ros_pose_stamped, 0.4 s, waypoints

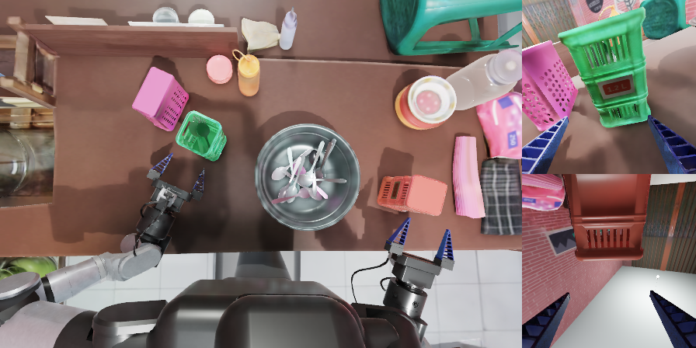R 178 -430 199, 96 -27 4, 27 96 0, 103. L 338 222 65, 91 -39 -13, -42 -88 -24, 103. Camera 266 13 863, 6 -2 -100, 2 -100 2
right_pose: {position: {x: 0.1785, y: -0.4304, z: 0.1994}, orientation: {x: 0.094, y: 0.688, z: -0.097, w: 0.713}}
right_gripper: {position: 0.1027}
left_pose: {position: {x: 0.3376, y: 0.2223, z: 0.0652}, orientation: {x: 0.713, y: -0.243, z: 0.656, w: 0.053}}
left_gripper: {position: 0.1025}

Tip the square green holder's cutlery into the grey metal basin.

right_pose: {position: {x: 0.1784, y: -0.4305, z: 0.1993}, orientation: {x: 0.094, y: 0.688, z: -0.097, w: 0.713}}
right_gripper: {position: 0.1034}
left_pose: {position: {x: 0.3298, y: 0.2040, z: 0.0474}, orientation: {x: 0.735, y: -0.153, z: 0.647, w: 0.132}}
left_gripper: {position: 0.1034}
